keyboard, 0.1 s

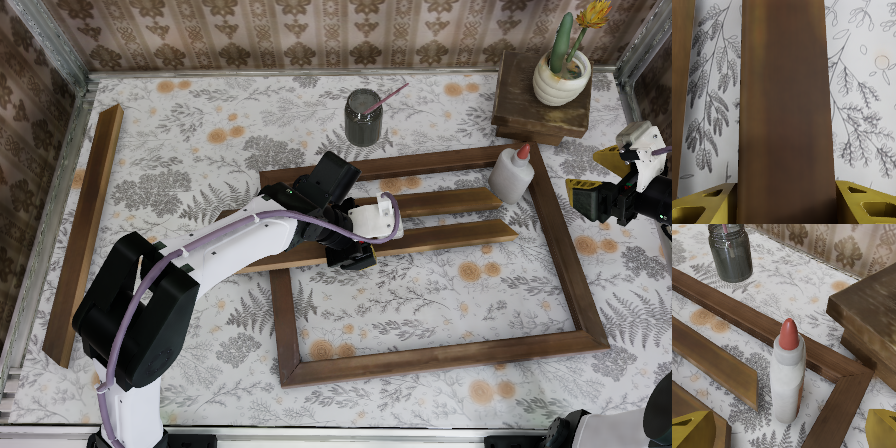R 353 661 393, -59 44 68, 75 0 66, 62. L 30 810 341, 53 84 9, 14 1 -99, 36. Camera 855, -3 90 43, 100 3 0

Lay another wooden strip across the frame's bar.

L> x36
